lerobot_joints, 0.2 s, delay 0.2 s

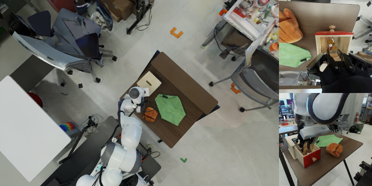R joints 8 49 18 -98 -35 153 43, 634 297 80, 18 3 -98, -10 99 1, 40. Camera 511 167 1517, 8 9 -99, 73 -68 0
{"j1.pos": 8.0, "j2.pos": 48.6, "j3.pos": 17.8, "j4.pos": -98.4, "j5.pos": -34.9, "j6.pos": 152.8, "j7.pos": 43.1, "grip.pos": 45}

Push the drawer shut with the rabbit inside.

{"j1.pos": 2.2, "j2.pos": 32.5, "j3.pos": 22.2, "j4.pos": -120.8, "j5.pos": -31.9, "j6.pos": 160.7, "j7.pos": 46.4, "grip.pos": 45}
